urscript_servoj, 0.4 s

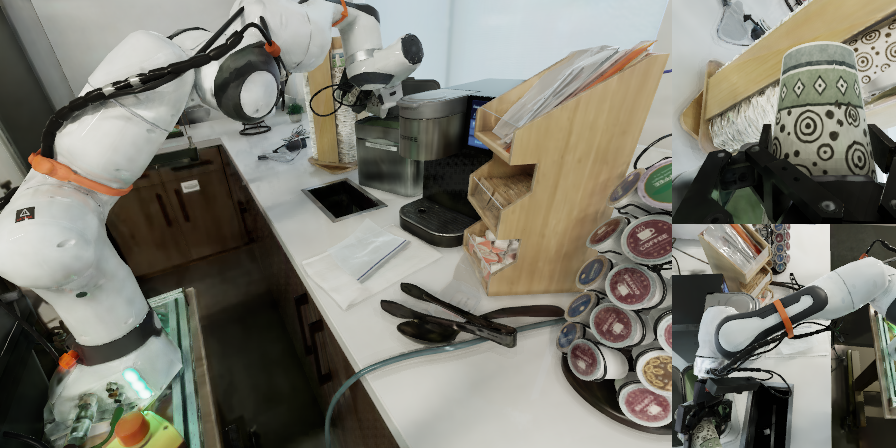R joints 6 47 23 -61 54 123 30, 741 452 588, 5 92 -40, 58 30 76, 79. Camera 199 -551 762, 34 80 -49, 90 -43 -10
servoj([0.1004, 0.8185, 0.4031, -1.0710, 0.9482, 2.1551, 0.5172])
rq_move(26)

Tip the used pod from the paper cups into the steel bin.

servoj([0.1079, 0.8409, 0.3990, -1.0316, 0.9605, 2.1443, 0.5182])
rq_move(27)
